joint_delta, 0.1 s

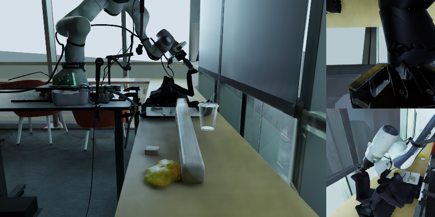R joints 50 47 -35 -107 -27 188 61, 721 267 225, 67 2 -74, -2 100 1, 19. Camera 512 -1566 365, 0 98 -22, 100 0 0

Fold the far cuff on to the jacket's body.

R497505501507499497501481
